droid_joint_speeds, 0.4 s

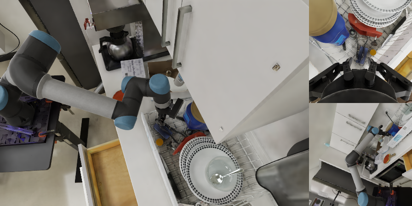R joints -198 -44 60 -114 -94 15, 816 -135 157, 12 -11 -99, -55 -84 2, 55. Camera 730 -513 1076, 4 45 -89, 100 -7 0

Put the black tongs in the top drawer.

[0.03, 0.11, -0.08, 0.05, -0.08, 0.17, 0.36]
